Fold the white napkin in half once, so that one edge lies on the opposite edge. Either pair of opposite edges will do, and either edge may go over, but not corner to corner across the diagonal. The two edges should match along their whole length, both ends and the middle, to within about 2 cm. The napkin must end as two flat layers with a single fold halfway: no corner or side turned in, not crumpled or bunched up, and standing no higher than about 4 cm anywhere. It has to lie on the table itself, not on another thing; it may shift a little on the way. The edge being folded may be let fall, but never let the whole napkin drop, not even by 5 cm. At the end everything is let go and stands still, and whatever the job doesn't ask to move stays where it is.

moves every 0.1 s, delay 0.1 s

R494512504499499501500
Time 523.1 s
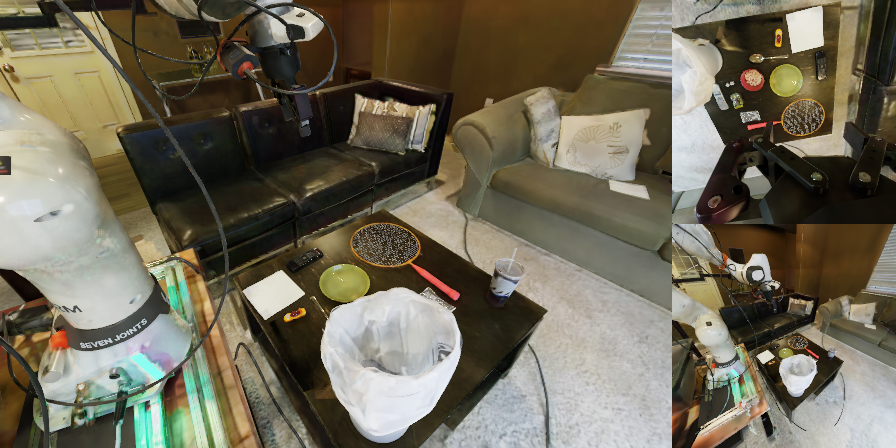C536 R479554411512598518453490588084e396458312

R488525508
R483536512498498502493
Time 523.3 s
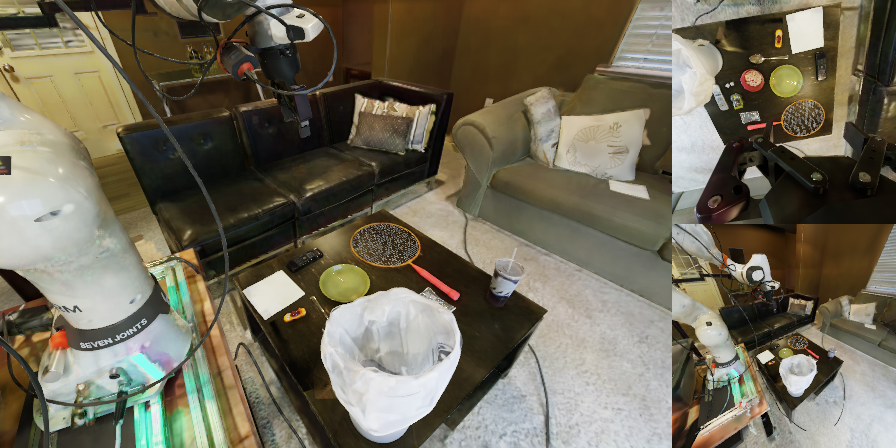C536 R478555411512598517453490587084e397457312

R481543515497498503493
R480545517497499503494
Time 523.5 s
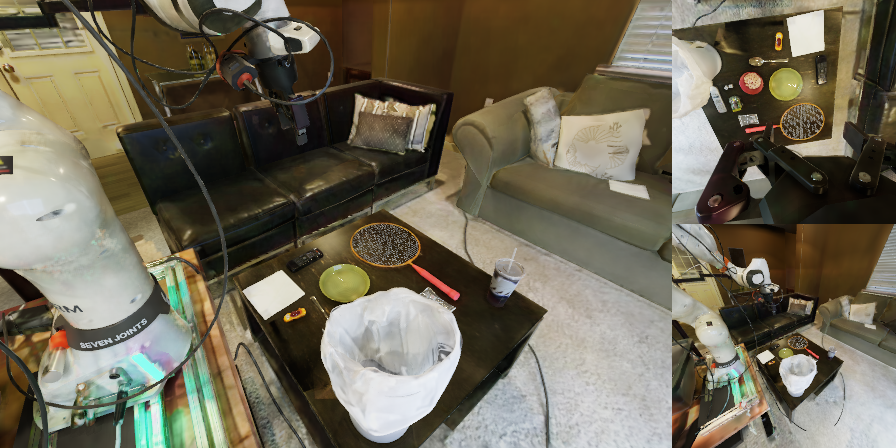C536 R476562412511598515451492587076e399457315

R485534514498500503500
R485534515499500503500
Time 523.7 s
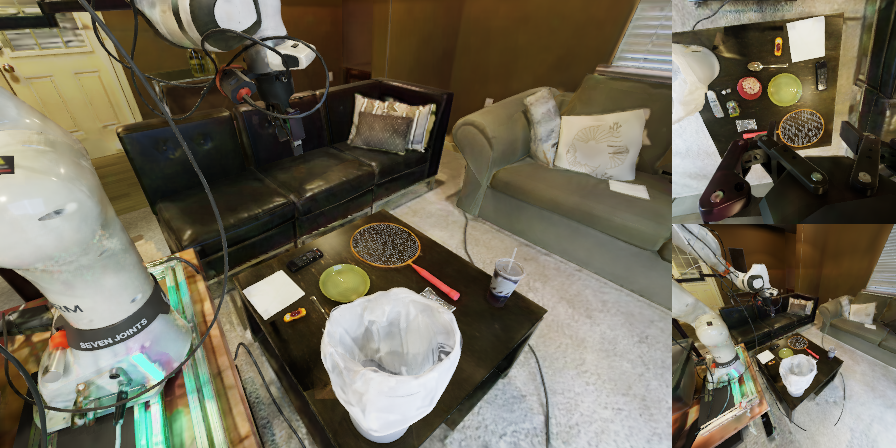C536 R473568414509599514450493586077e402456318

R485534515499500502500
R482539516498500502500
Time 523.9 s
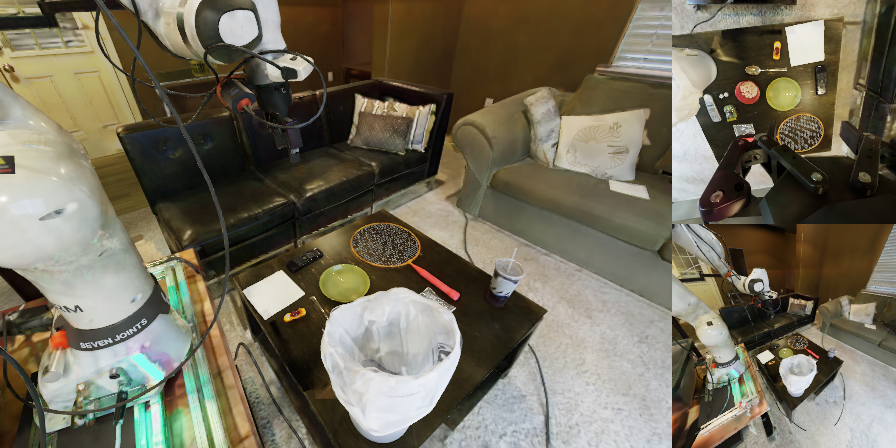C536 R471572416508599513450493586077e405455321

R485532513
R485534513498499502492
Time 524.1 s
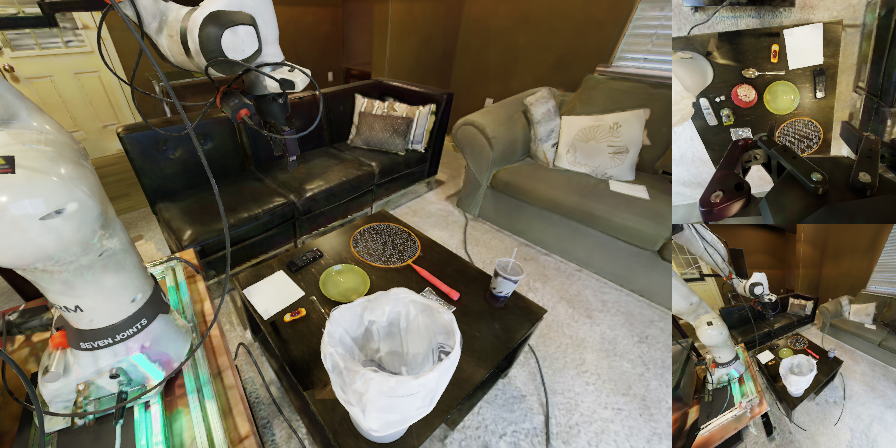C536 R467578418506599512449493586077e408455324

R487535513498499502492
R485540515497499502493
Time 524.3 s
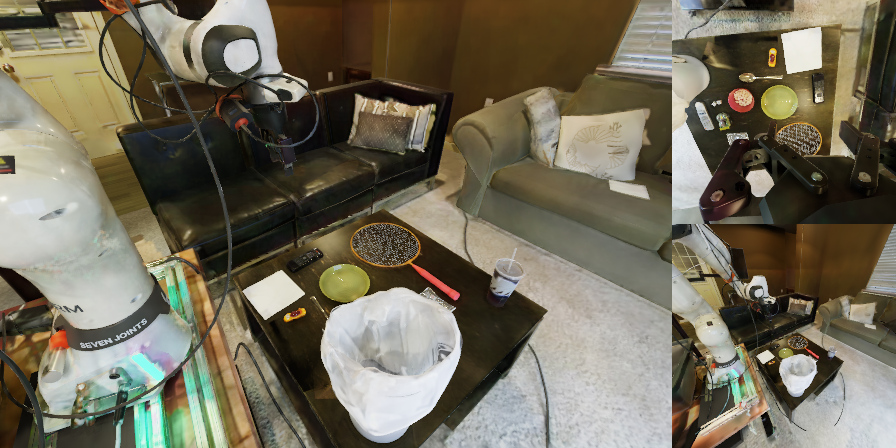C536 R465582419505599511448493585068e411455327

R489532512
R488534513498499502500
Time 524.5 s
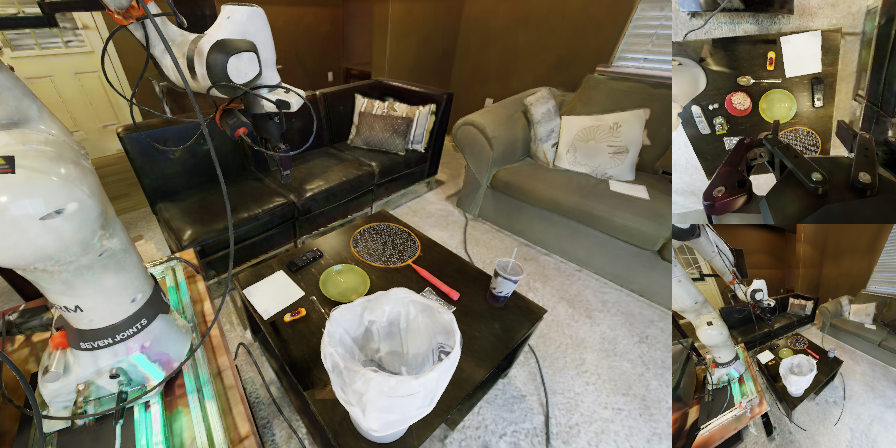C536 R462588421504599510448494585069e415455331

R489536515498499502500
R487540517498499502500
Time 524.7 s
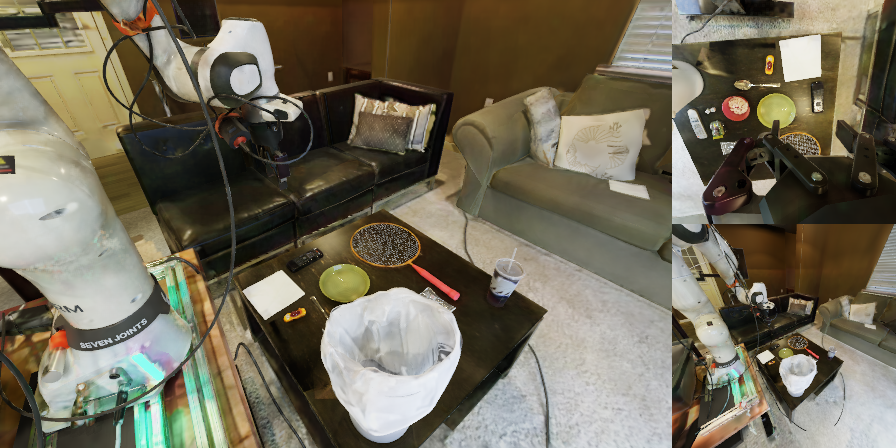C536 R460593422503600509447494584069e419455335

R491532516
R490534517498500503492
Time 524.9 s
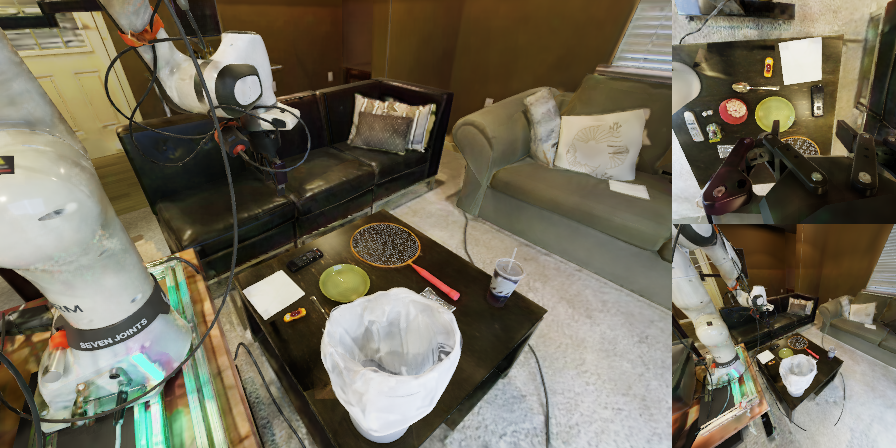C536 R458599423502600507446495584069e423456339

R490536518498500503492
R487540520498499503493
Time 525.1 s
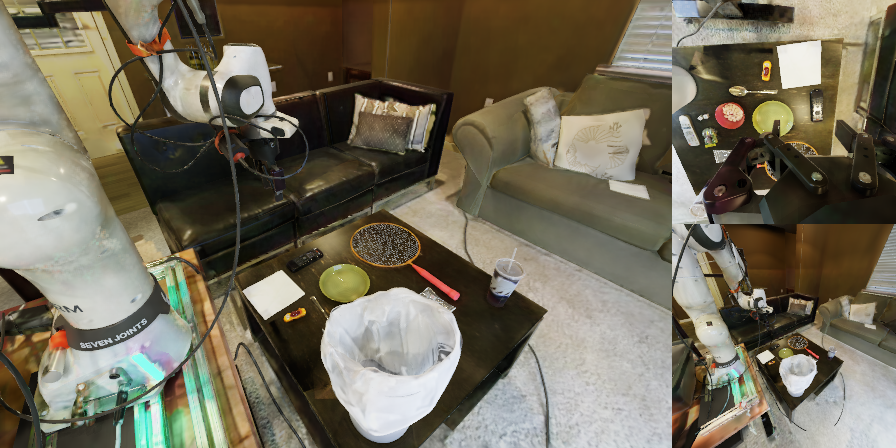C536 R456603424501600506445496584060e428457343

R490533517498500503500
R488535518498500503500
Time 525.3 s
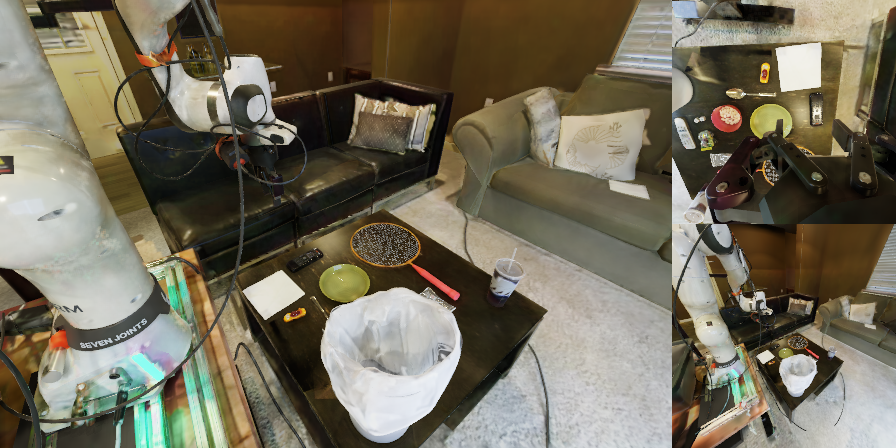C536 R453609426500600505444496583060e433460347

R489537519498500503500
R487542520498499503500
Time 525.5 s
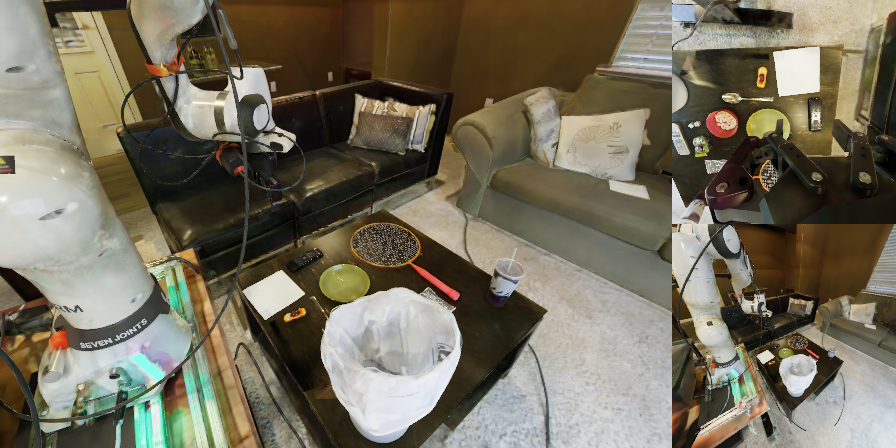C536 R452613428499600503444496583060e438462351

R490535517
R489537517498499502492
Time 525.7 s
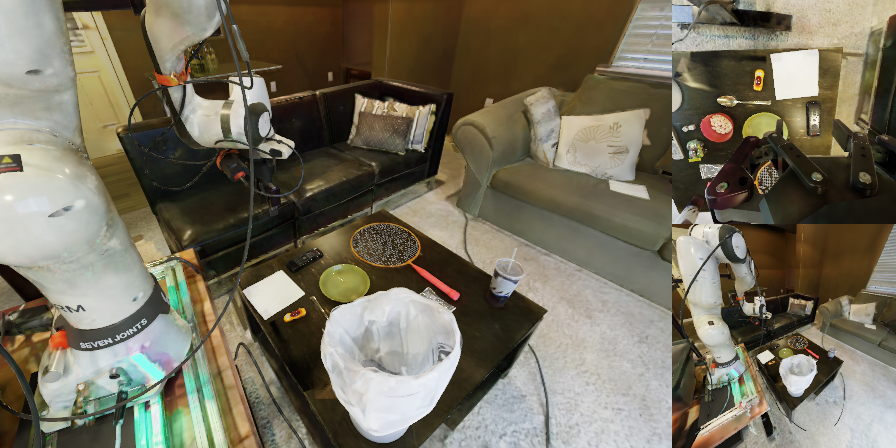C536 R449619429497600502443496582060e441465356

R489539517498499502492
R488543519497499502493
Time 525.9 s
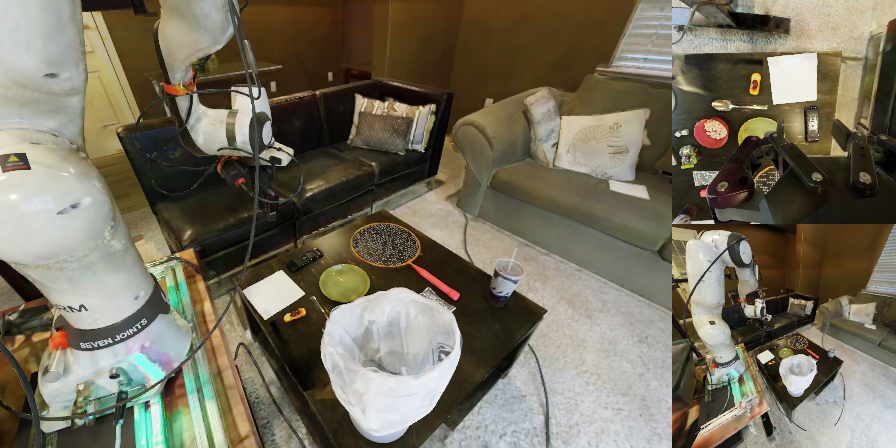C536 R447624431496600501442497582052e444469360

R491535516
R491537517498500501500
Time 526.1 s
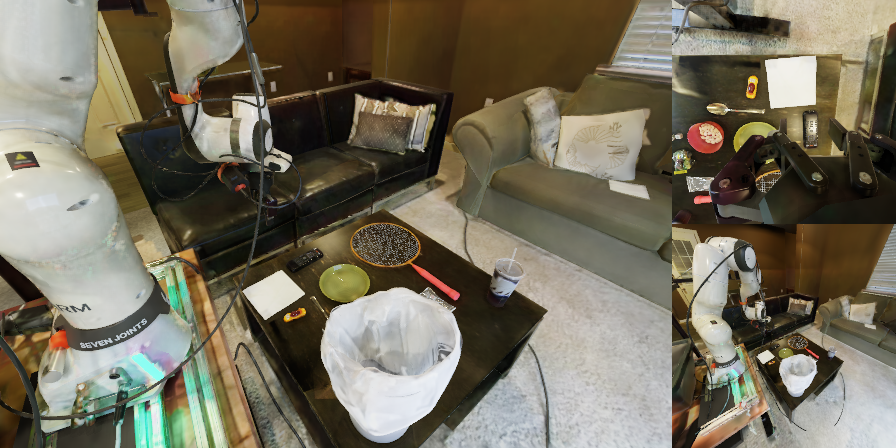C536 R444629432494600499442497581052e446472365

R491540517498499501500
R489544518498499501500
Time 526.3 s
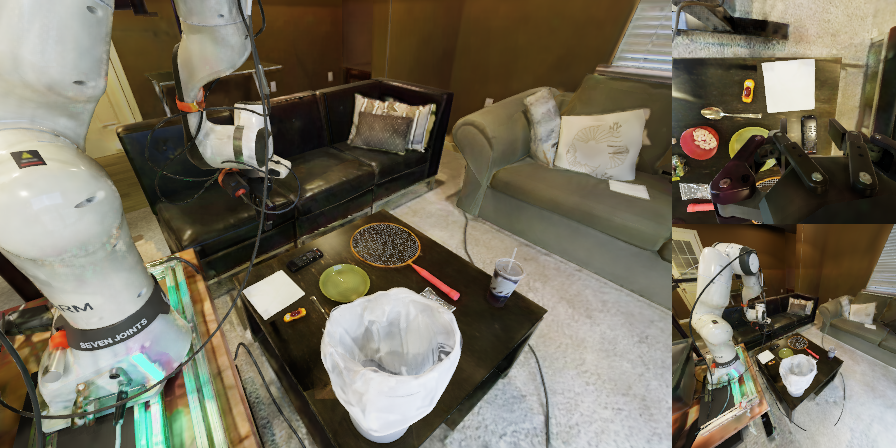C536 R443634434493600498441497581052e448476370

R492536516
R492539516498499501492
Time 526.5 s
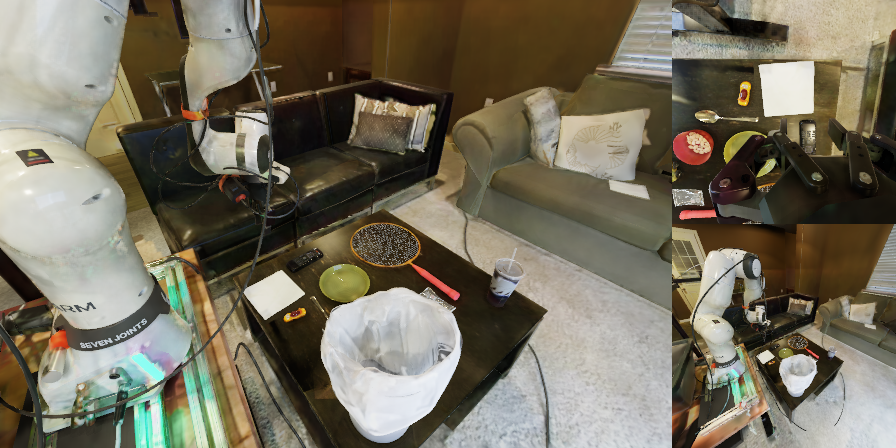C536 R440640435492600497441498580052e448480374

R492541517498499501492
R491545518498498501494
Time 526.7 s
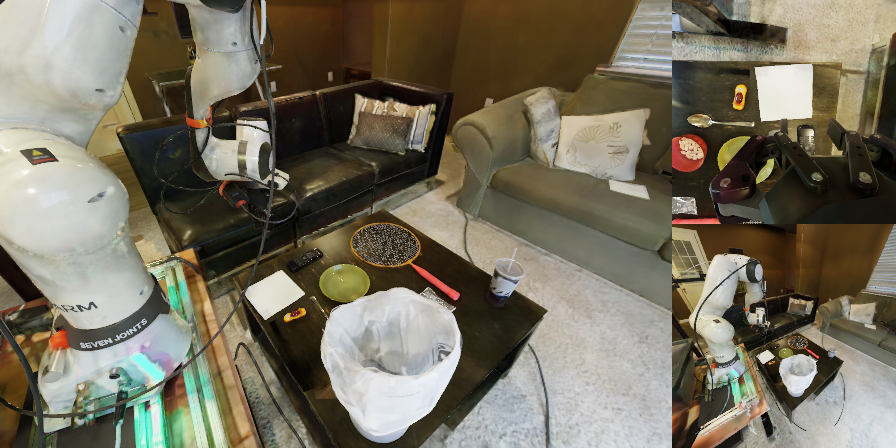C536 R438645436490599495440498580043e449485378

R493537516
R492540516498499500500
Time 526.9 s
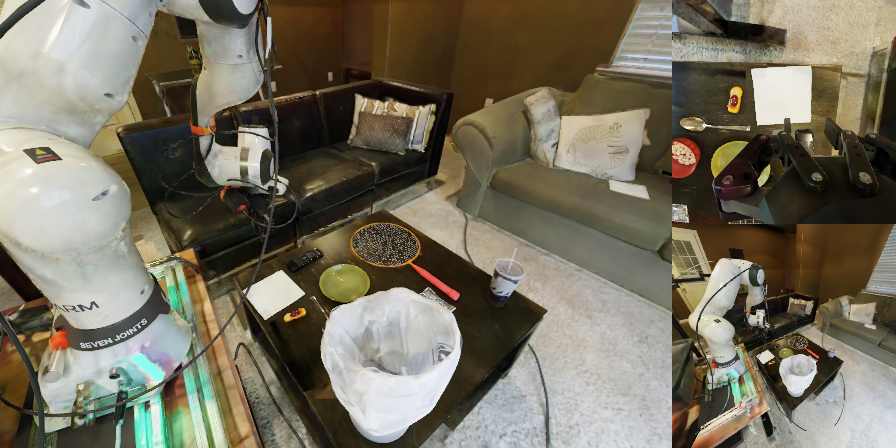C536 R436650438489599494439498579043e450490382

R492542516498499500500
R491546517498499500500
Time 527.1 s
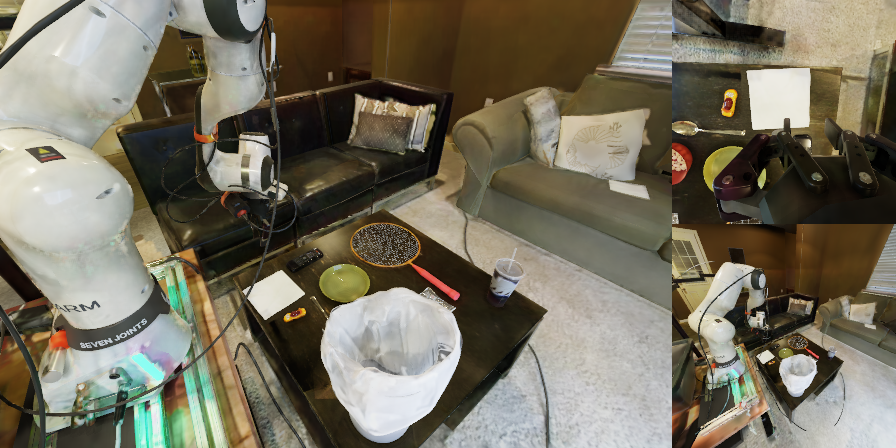C536 R434655439488599493438498579044e450494385

R494538514
R494540514498499500491
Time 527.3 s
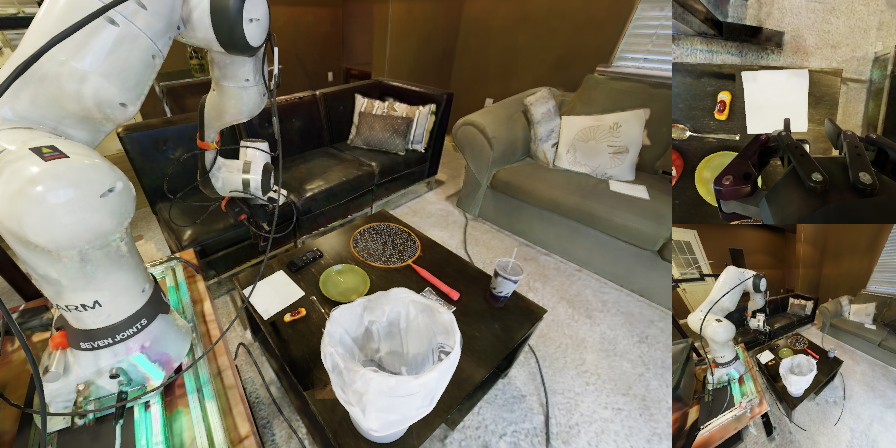C536 R432661441487599492438499578044e450499388

R494542515498499500491
R493546516498498501493
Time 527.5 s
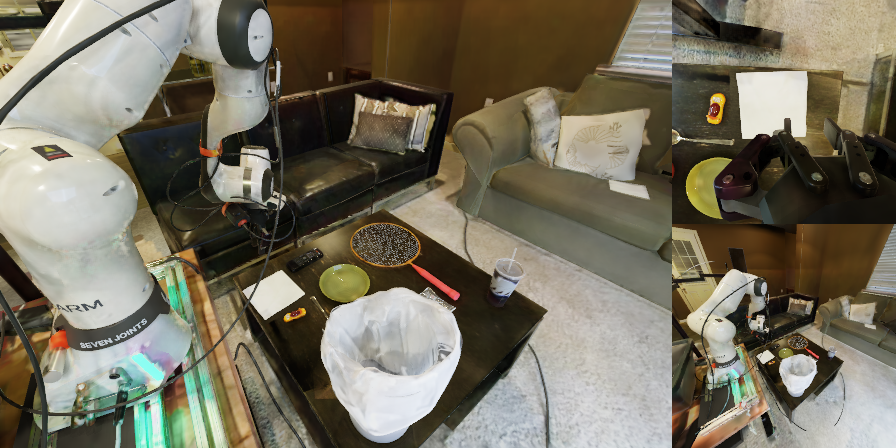C536 R430666442486599491438499578035e450505391

R496539513
R496542512
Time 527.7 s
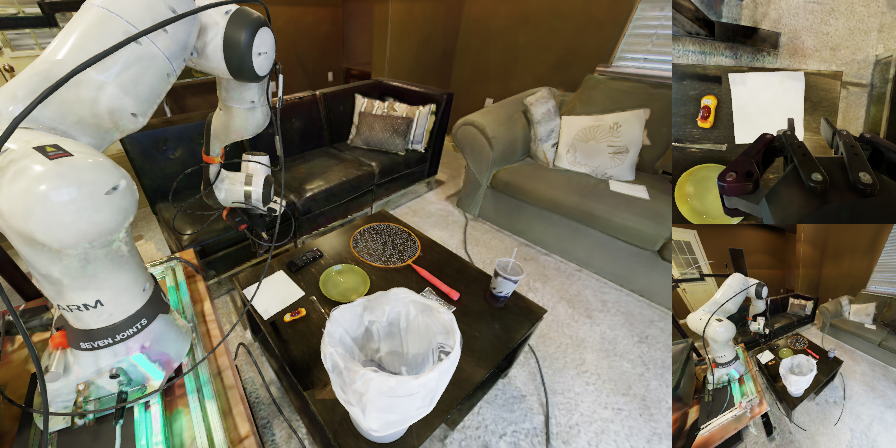C536 R429672443485598490438498578035e450510393

R497544511
R497546512499498498500
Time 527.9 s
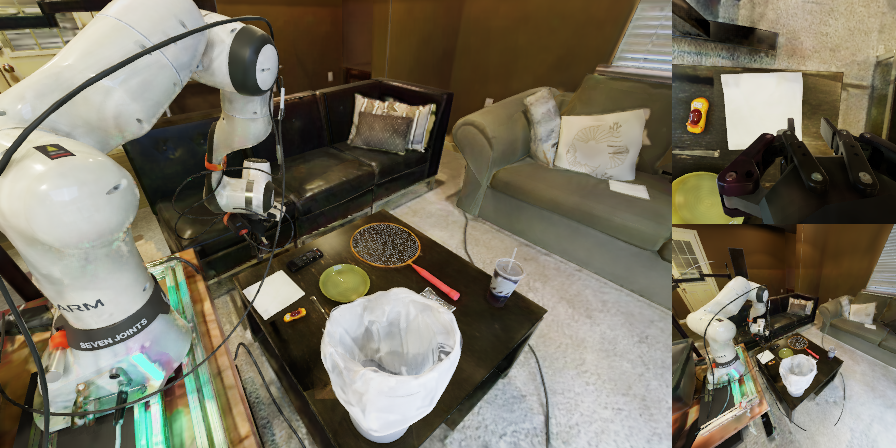C536 R427677444485598490438498578035e450515395

R498540511
R498537511
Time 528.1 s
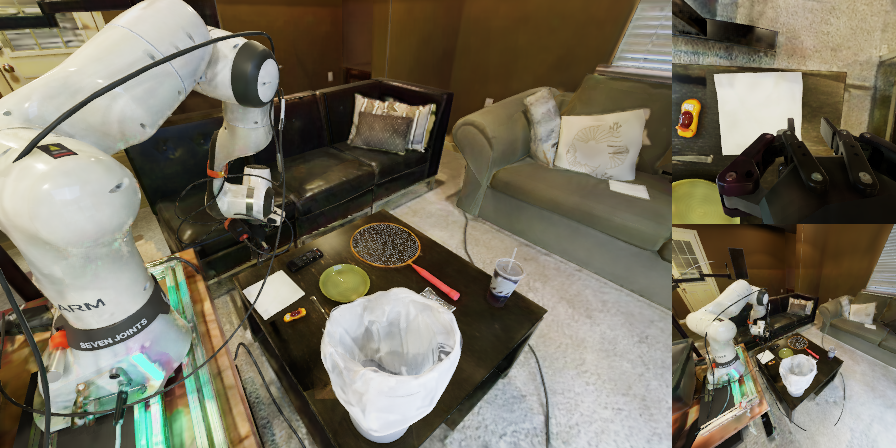C536 R426683445485598489437499578035e449521397

R500533510
R501529510
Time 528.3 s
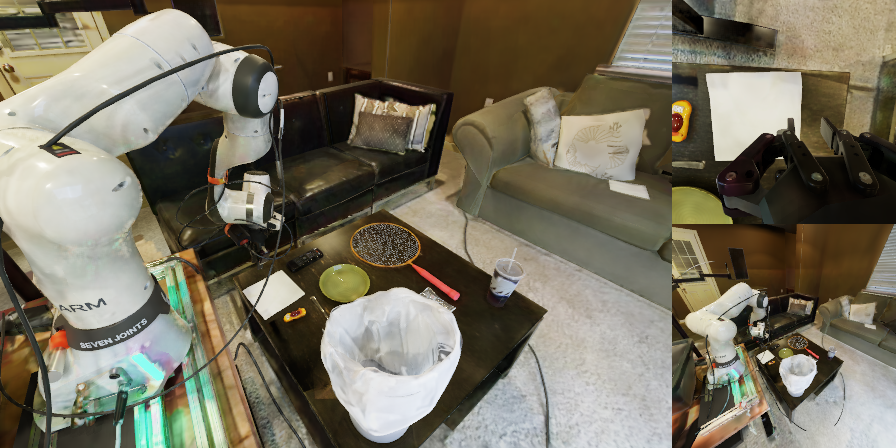C536 R425688445485598489437499577035e448525398

R502526509
R503519508
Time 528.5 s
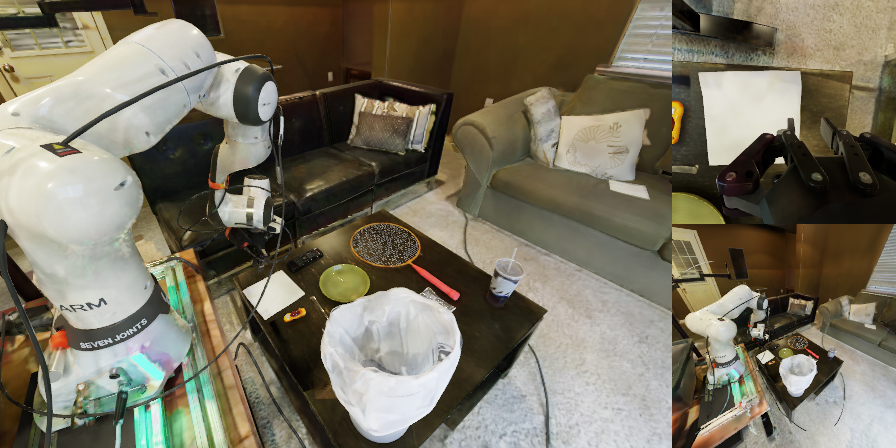C536 R425691446485598489437499577035e447529398

R504516507
R504514506
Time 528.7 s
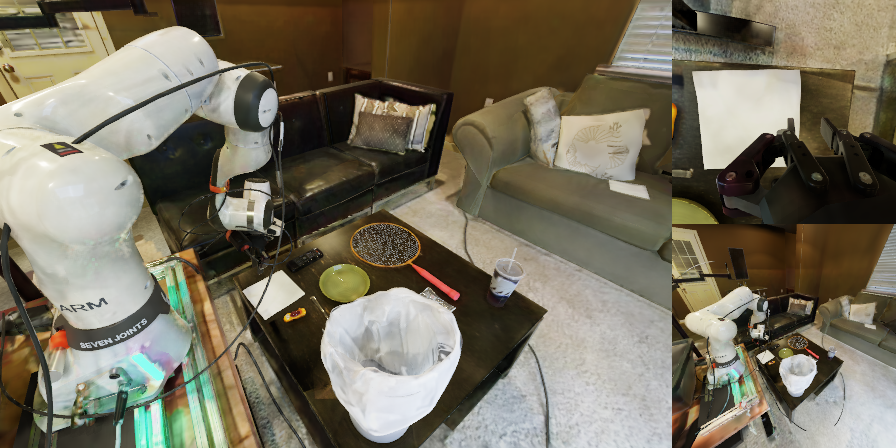C536 R424693446485598489437499577035e447531399

R504513505
R504514505
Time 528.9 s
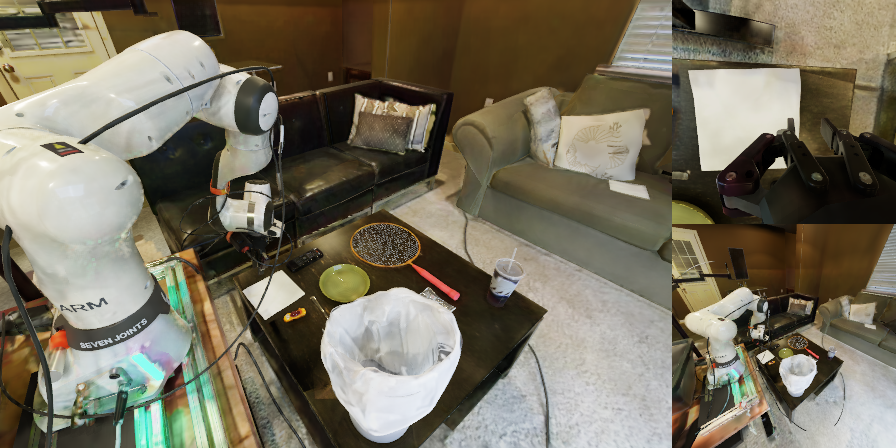C536 R424695447485598489437499578035e446532399

R504512505
R504512505
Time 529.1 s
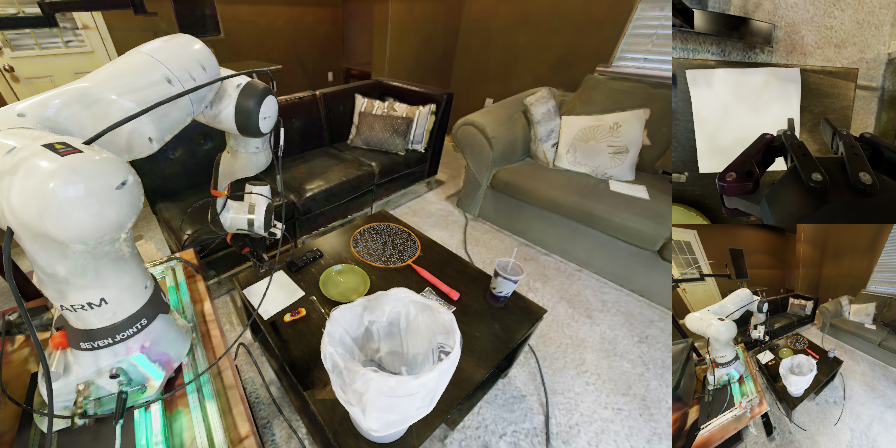C536 R424696447485598489437499578035e446534399

R504511504
R504509504
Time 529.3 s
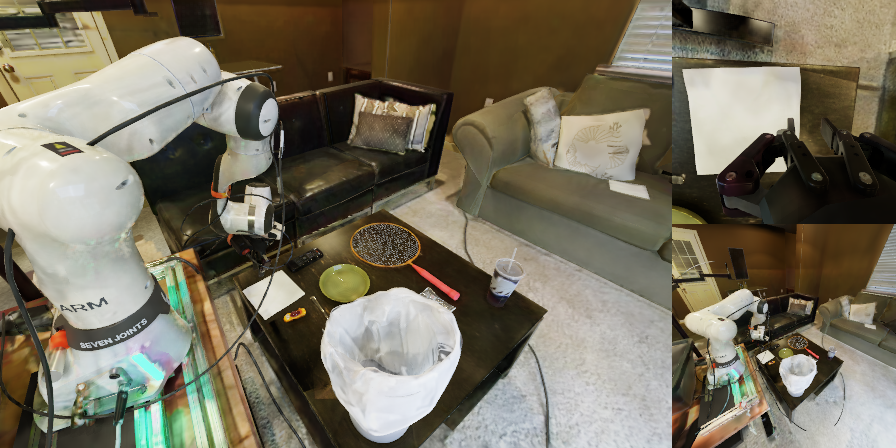C536 R424697447485598489437499578035e446535399

R504507504
R504505504
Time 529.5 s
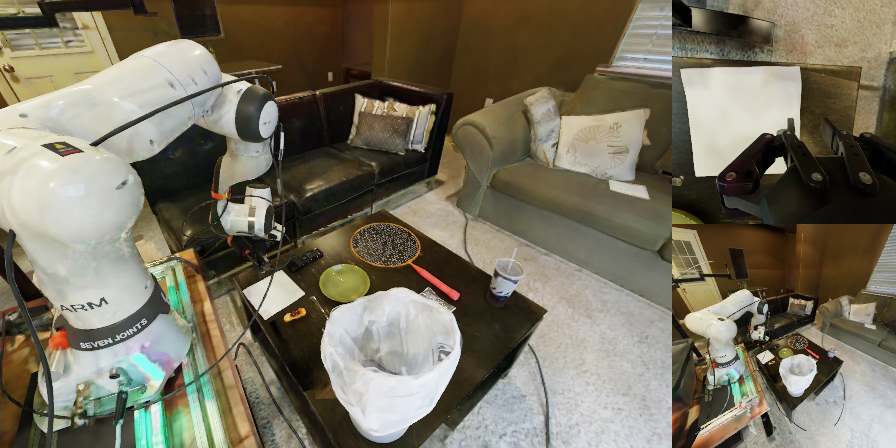C536 R424698447485598489437499578035e446536399

R504503504
R504503503
